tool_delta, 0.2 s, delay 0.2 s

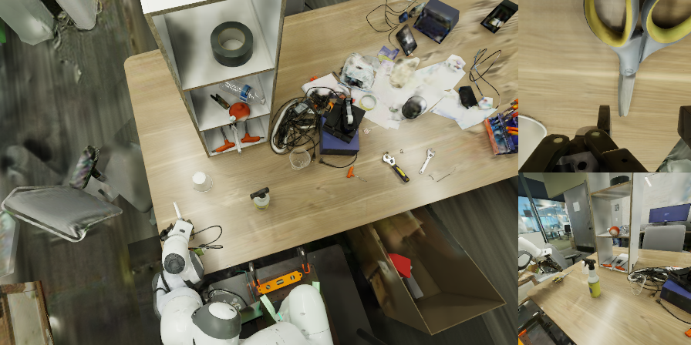R -330 1342 151, -19 86 48, -93 0 -38, 49. Camera 1427, 2 96 27, 100 -2 0

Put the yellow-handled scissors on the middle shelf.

R504496554500500500499
